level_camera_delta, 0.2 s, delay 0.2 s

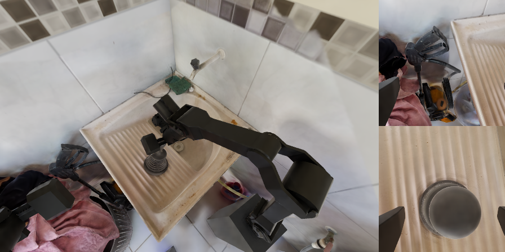R -105 536 261, -51 85 14, 75 35 56, 74. L -332 350 42, -42 64 65, 84 0 54, 86. Camera 637, 0 85 53, 100 0 0

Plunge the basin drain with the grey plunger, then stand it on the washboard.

R494511502498499499502 L500500500
